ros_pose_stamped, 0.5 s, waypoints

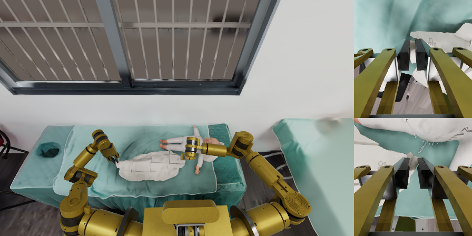R 446 -55 121, 37 0 -93, 0 -100 1, 13. L 437 477 119, 0 1 -100, 35 -94 0, 8. Camera -87 47 1286, 62 -3 -78, -3 -100 1
right_pose: {position: {x: 0.4461, y: -0.0550, z: 0.1208}, orientation: {x: 0.982, y: 0.000, z: 0.189, w: 0.003}}
right_gripper: {position: 0.0133}
left_pose: {position: {x: 0.4370, y: 0.4769, z: 0.1186}, orientation: {x: -0.984, y: -0.178, z: -0.002, w: 0.003}}
left_gripper: {position: 0.0084}

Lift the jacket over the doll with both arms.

right_pose: {position: {x: 0.4494, y: -0.0643, z: 0.1574}, orientation: {x: 0.982, y: 0.004, z: 0.190, w: 0.002}}
right_gripper: {position: 0.0000}
left_pose: {position: {x: 0.4367, y: 0.4674, z: 0.1501}, orientation: {x: -0.984, y: -0.178, z: -0.002, w: 0.002}}
left_gripper: {position: 0.0000}
